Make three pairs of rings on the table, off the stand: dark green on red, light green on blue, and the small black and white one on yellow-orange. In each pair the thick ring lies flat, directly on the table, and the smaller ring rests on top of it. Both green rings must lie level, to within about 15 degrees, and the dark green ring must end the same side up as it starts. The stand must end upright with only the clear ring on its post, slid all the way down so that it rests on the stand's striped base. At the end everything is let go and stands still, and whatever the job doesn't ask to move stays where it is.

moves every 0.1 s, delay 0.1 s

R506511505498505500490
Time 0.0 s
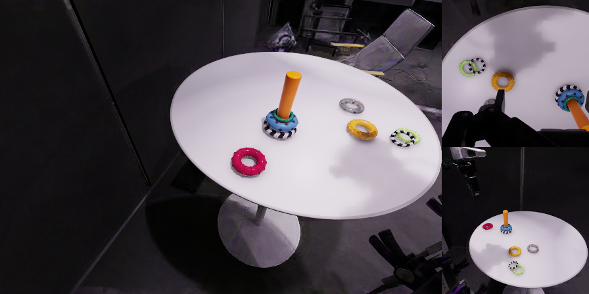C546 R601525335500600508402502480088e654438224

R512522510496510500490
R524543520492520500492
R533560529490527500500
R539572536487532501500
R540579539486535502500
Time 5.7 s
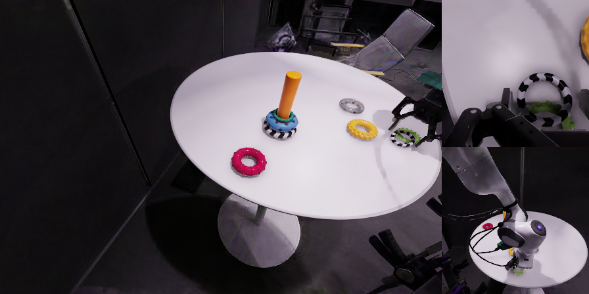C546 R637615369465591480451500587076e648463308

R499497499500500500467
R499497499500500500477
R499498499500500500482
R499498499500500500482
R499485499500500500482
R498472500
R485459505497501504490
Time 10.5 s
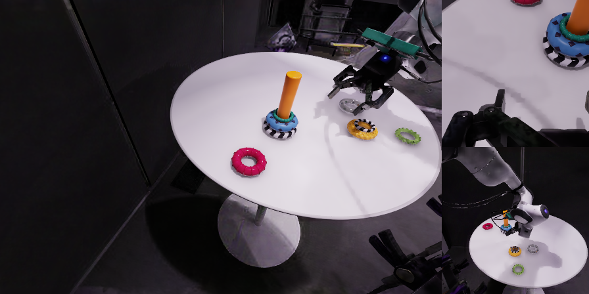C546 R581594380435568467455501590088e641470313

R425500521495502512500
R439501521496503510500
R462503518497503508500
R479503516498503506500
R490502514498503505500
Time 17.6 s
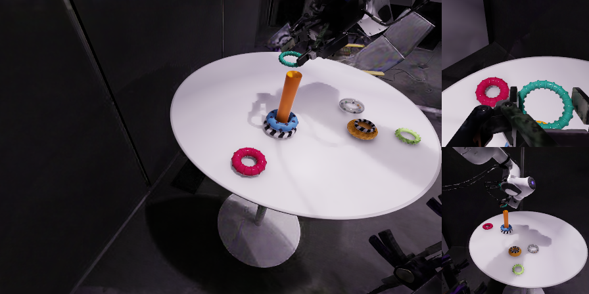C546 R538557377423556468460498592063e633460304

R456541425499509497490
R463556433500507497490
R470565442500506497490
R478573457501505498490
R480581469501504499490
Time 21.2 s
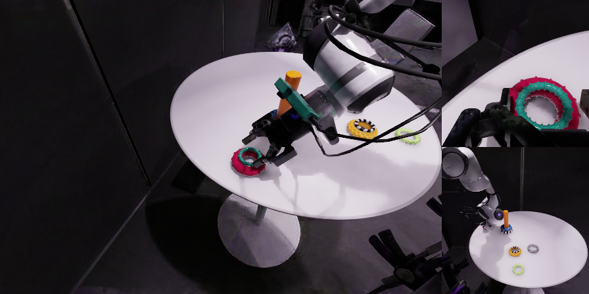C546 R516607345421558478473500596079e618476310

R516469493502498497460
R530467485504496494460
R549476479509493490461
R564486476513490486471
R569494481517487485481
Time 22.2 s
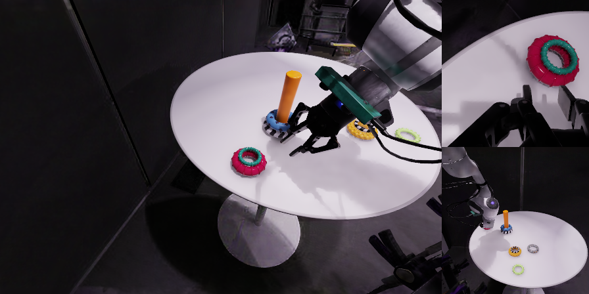C546 R543599343437577488453475585036e624457297

R544500519525481496500
R541500522526480498500
R537500528526480501500
R533500532526479503500
R528500538526479506500
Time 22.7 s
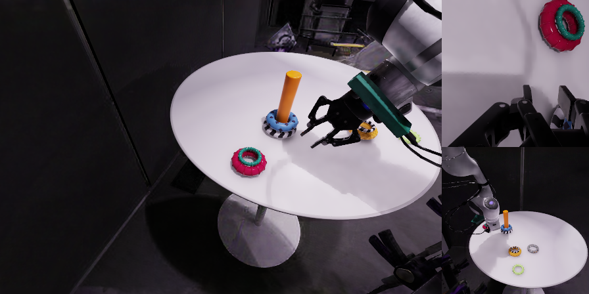C546 R557599352441581500435453559036e629455296

R522501543526478508500
R512502553524477511500
R505505561523476512500
R498508559519479512500
R495510553515482510500
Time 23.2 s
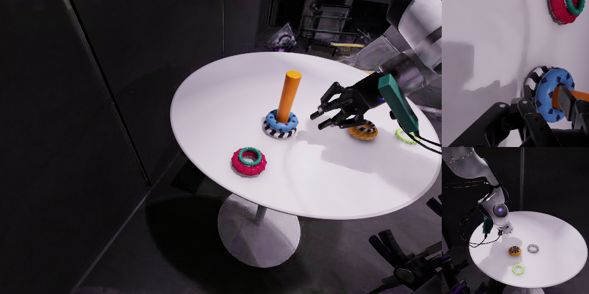C546 R565597369432573508430432522036e635457301

R493512534509488507500
R493511519505492504500
R494509507502494502500
R495507502501495501500
R496505501500496500500
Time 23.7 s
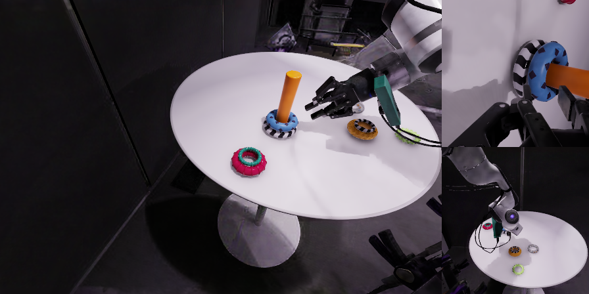C546 R565599380426567508433426508036e638464308

R497504501500497500500
R498505501
R499505501
R500504500
hold
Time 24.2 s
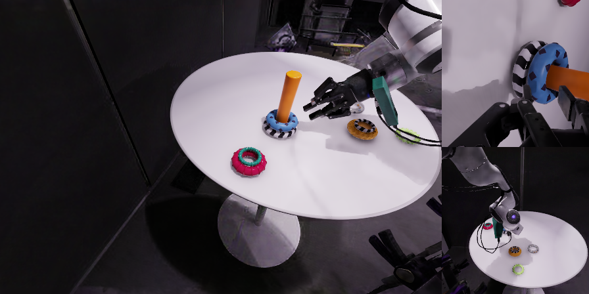C546 R564600380426567507433426505036e637465309

hold
hold
R500498500
hold
hold
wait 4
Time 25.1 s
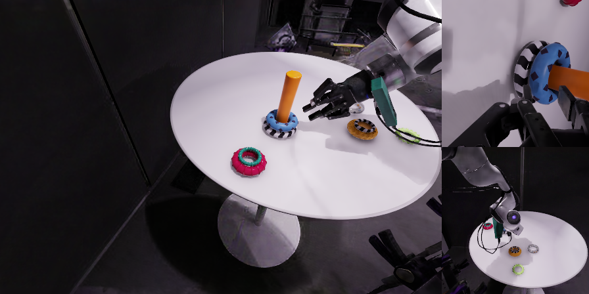C546 R564600380426567506433426505036e637466309

R494504500
R489509501
R485513502
R483517503
R485518505
R488518506
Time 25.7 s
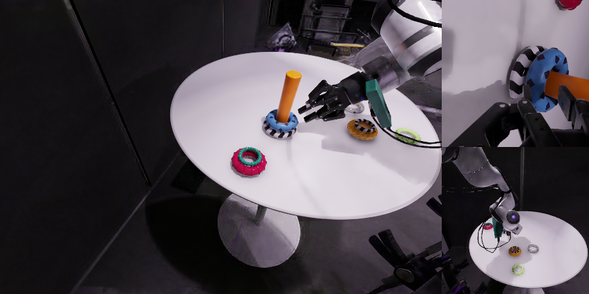C546 R560602379426567505433425505036e635467310

R492516507
R494513508
R495511508
R495509507
R496508506
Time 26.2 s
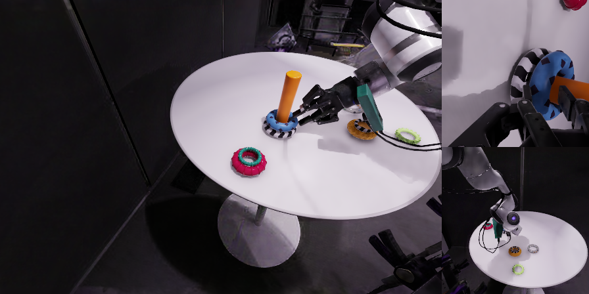C546 R557605379426567504433425505036e634470312

R497507505
R498507505
R499506505
R498505504
R498504502
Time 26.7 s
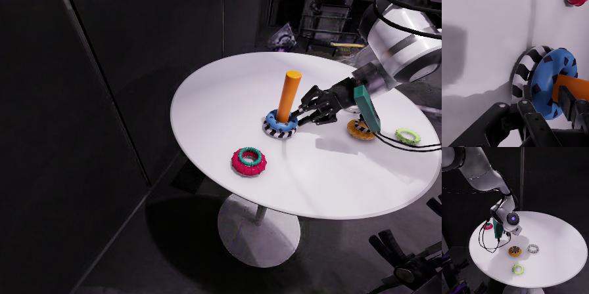C546 R557606380426567505433426506036e633471313

R499502501
hold
hold
hold
hold
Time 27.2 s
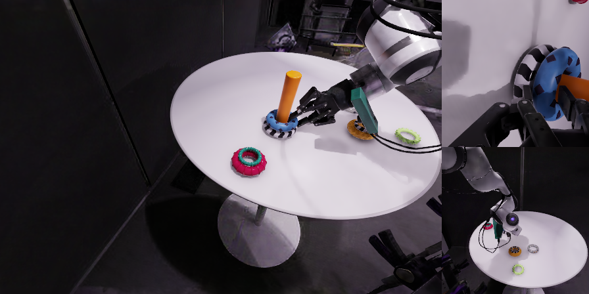C546 R556607381426567506433426506036e633472313

hold
hold
hold
hold
hold
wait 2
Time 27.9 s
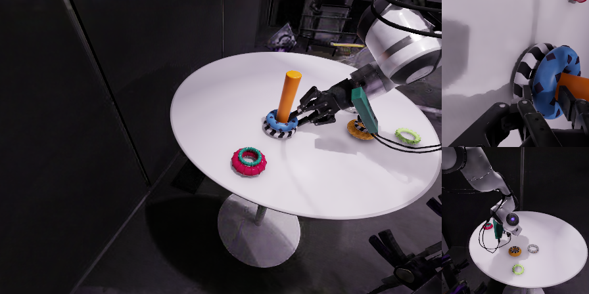C546 R556607381426567507433426506036e633472313

hold
R500499499500500500473
R500499499500500500473
R500499499500500500477
R500499499500500500482
R500499499500500500482
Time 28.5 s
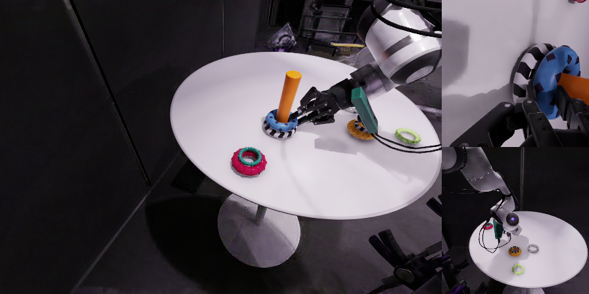C546 R556607381426567507433426506028e633471313

R500499499500500500482
R503487498
R505475496
R504454498
R502436500
R500423499
R500418495
R501419491497499500490
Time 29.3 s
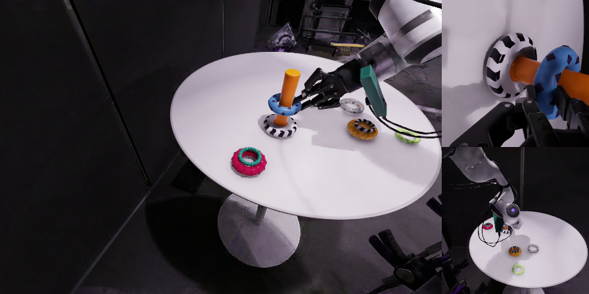C546 R556591384426566509434425504028e634463306

R503422489496499499490
R506425487496499499490
R509428487496499499490
R524447482496498499490
R538465476496497499490
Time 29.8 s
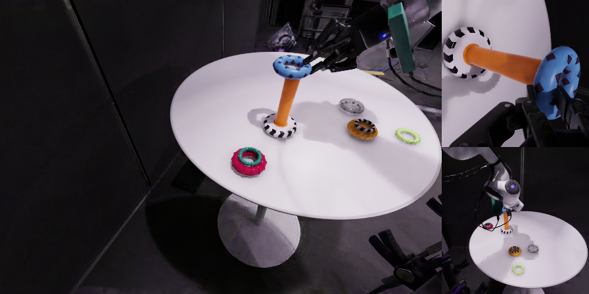C546 R555563384425566509434425504028e636450292

R557494468496496499490
R571516463496495498490
R577531459497494499490
R577537458498493499490
R574539459498493500490
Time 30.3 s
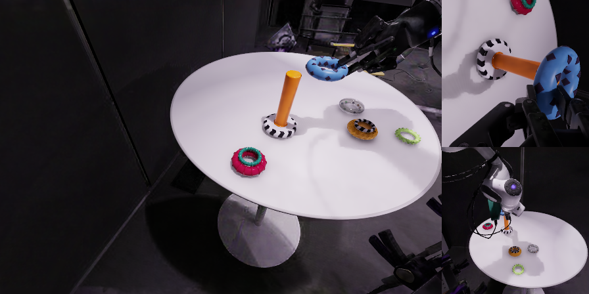C546 R576564375426567505433426503028e642444284

R571539460498493500490
R568540462499493500490
R567542464499492500490
R566545465498492501490
R566546466498492501490
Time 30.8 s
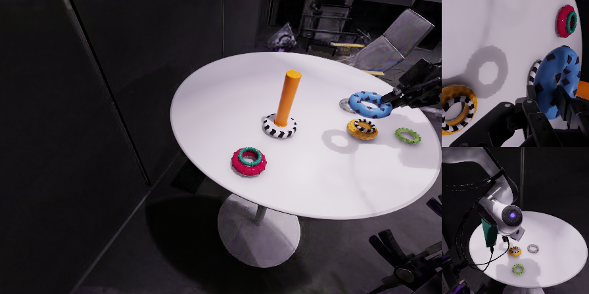C546 R604581362427568501432427499028e649445286

R566549468498493502490
R565551469498493502490
R550552475498494502490
R536553482498495502490
R518544492498495502490
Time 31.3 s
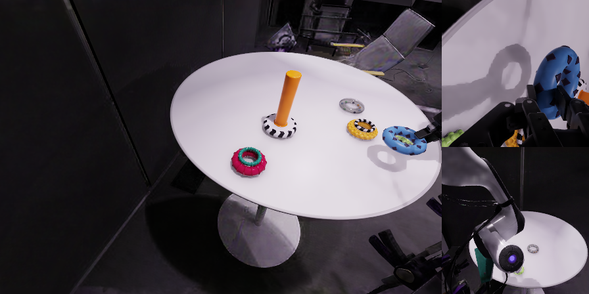C546 R628599350427568497432427495028e658451295

R508536499498496501490
R503526503498496501490
R503519505499497500490
R503512505
R503507505
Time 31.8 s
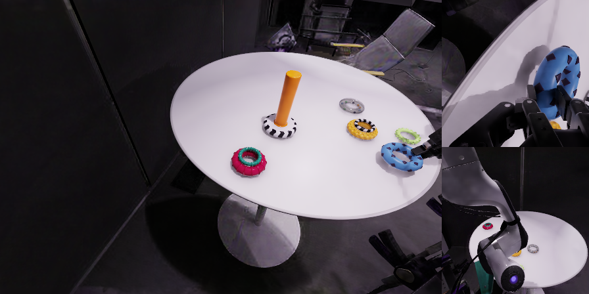C546 R631610348426567495434425494028e662459303

R503504504
R503503503
R503503503
R503504502
R503504502
R502504500
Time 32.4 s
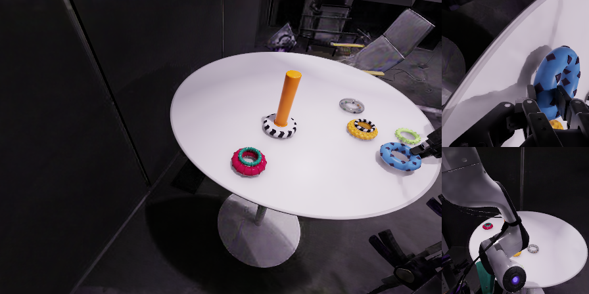C546 R631610349426567495434425493028e662460304

R502503500
R501501499
hold
hold
R499498500
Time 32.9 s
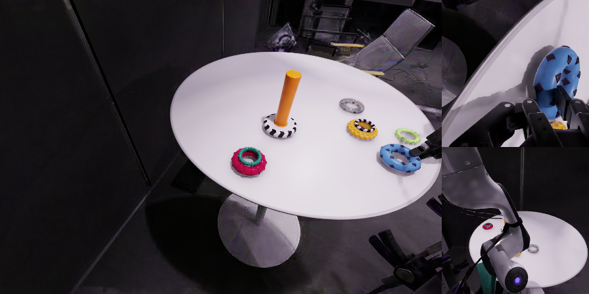C546 R632612349426567493433426493028e662461305

R499498500
R499498500
R500498499
R500498499
R500498499
R499497499500500500514
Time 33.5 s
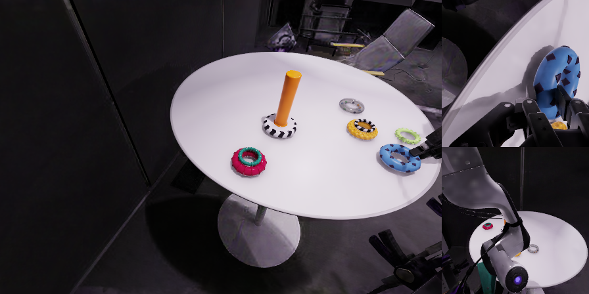C546 R632612349426567493433426494028e662461305

R499497499500500500509
R499497499500500500509
R499497499
R509488501
R520480502
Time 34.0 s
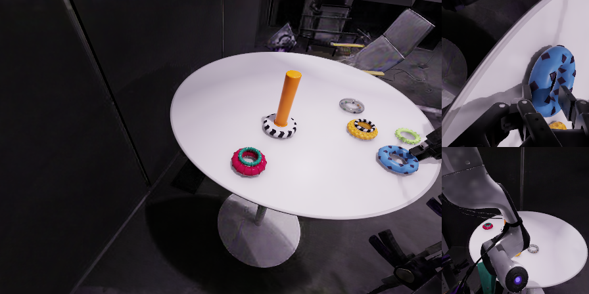C546 R632612349426567493433426494036e662460305

R527476510497503495540
R530475517495505490540
R523483528490507481540
R516491535486508475539
R510500541483508470529
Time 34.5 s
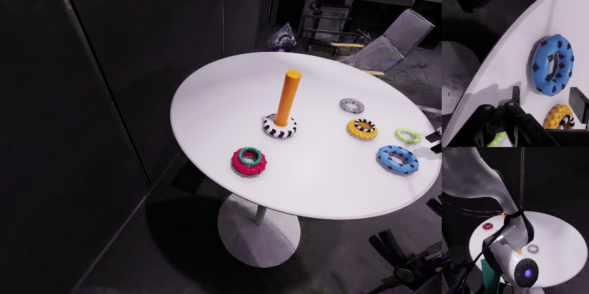C546 R642604354434574490425433503063e660456301

R506506545481507468520
R508510546480506468510
R512513548479505469500
R515517548478504472500
R516520548476503474500
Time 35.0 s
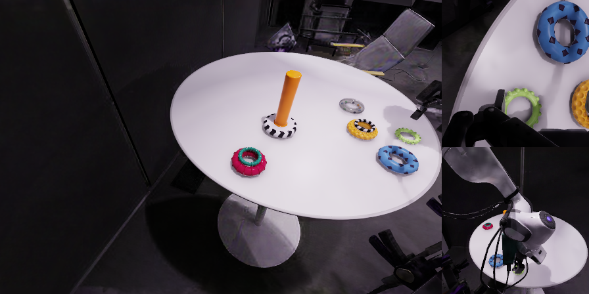C546 R643601368466590473407471520088e648458303

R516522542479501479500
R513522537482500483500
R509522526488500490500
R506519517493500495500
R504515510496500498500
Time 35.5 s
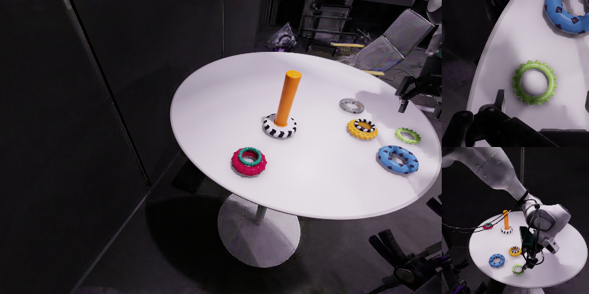C546 R647603379487588454403499526088e642472315

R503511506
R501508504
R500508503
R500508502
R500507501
